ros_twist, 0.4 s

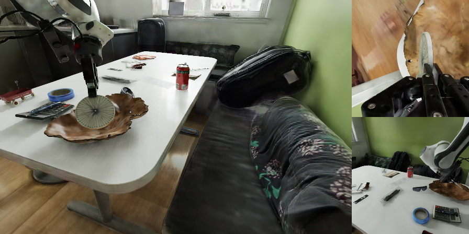R 464 -29 122, -38 -63 -68, 35 58 -74, 8. Camera 267 -510 327, 66 55 -51, 65 -76 4

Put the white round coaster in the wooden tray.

twist: {linear: {x: 0.001, y: -0.006, z: -0.026}, angular: {x: -0.01, y: 0.00, z: -0.02}}
gripper: {position: 0.000}
